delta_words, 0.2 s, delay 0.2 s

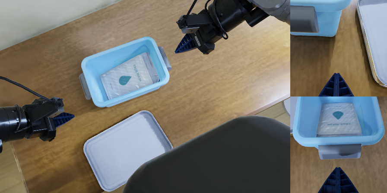R 104 713 349, -60 76 -22, -34 0 94, 0. L -231 771 152, 64 72 27, 41 -2 -91, 0. Camera 853, 0 96 27, 100 0 0

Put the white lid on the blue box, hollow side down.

R right 0 tipaway 0 L left 9 down 33 near 88 ccw 4
